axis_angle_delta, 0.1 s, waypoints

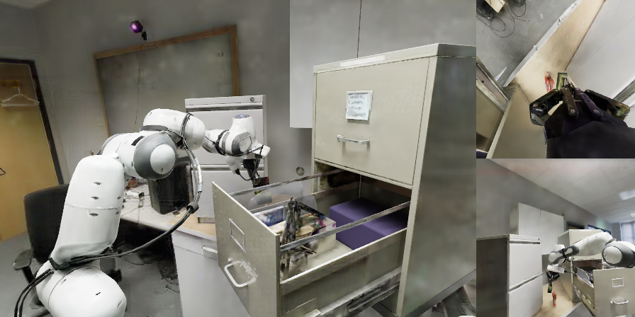R 746 -32 281, 33 3 -95, 63 73 24, 9. Camera -175 -548 681, 81 53 -25, 54 -84 -5

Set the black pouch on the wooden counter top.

position: 3.1 1.3 -11.9; rotation: 0.15 0.50 -0.85 8.8; gripper: 0.0
